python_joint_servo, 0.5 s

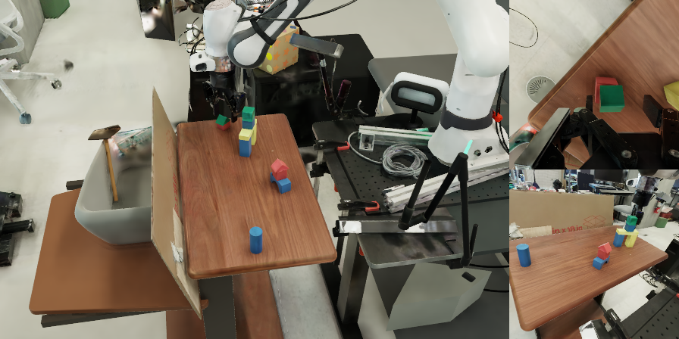R joints -25 38 7 -100 -7 139 -61, 627 -208 51, -1 1 -100, -73 68 1, 65. Camera 679 1067 913, -8 -76 -64, -99 11 0
arm.servo_j([-0.438, 0.670, 0.127, -1.748, -0.116, 2.417, -1.072])
arm.gripper.move(0.065)

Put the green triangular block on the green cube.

arm.servo_j([-0.428, 0.692, 0.119, -1.724, -0.124, 2.424, -1.065])
arm.gripper.move(0.002)
